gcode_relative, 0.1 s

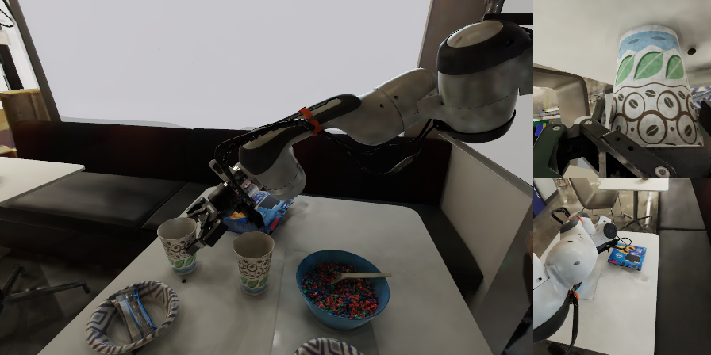R 780 213 72, 33 74 -58, -91 41 0, 86. Camera 330 500 461, 53 -74 -41, -82 -58 -1

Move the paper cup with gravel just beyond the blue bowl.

G91 G1 X0.0 Y0.0 Z-0.4 A0.0 B0.0 C0.0 S81.4
